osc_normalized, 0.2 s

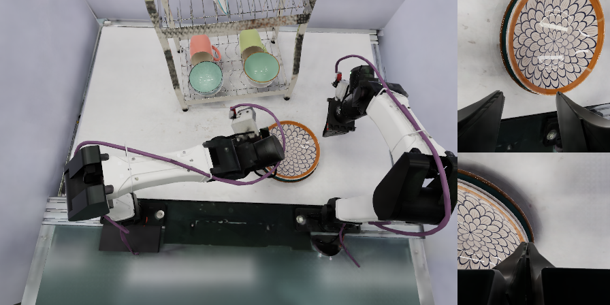R 270 -298 92, 18 13 -97, -6 -99 -14, 0. L 169 -86 144, 55 -31 -77, 13 -89 44, 59. Camera -38 -2 827, 30 1 -95, 4 -100 0

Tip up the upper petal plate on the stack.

[-0.044, 0.006, -0.021, 0.004, 0.051, 0.006, 1.00, 0.000, 0.000, 0.000, 0.000, 0.000, 0.000, -0.30]
